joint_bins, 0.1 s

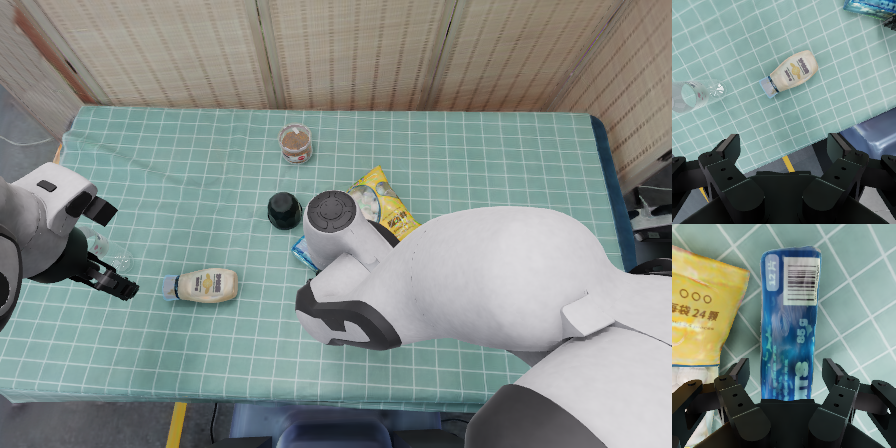R joints 7 20 18 -140 -17 159 127, 427 -26 38, 1 0 -100, -75 66 -1, 72. L joints 6 -33 2 -150 1 117 -8, 361 307 299, 0 0 -100, -49 -87 0, 85. Camera 200 -30 858, 38 0 -92, -4 -100 -1

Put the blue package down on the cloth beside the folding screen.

128 128 128 128 128 128 128 132 128 128 128 128 128 128 128 255
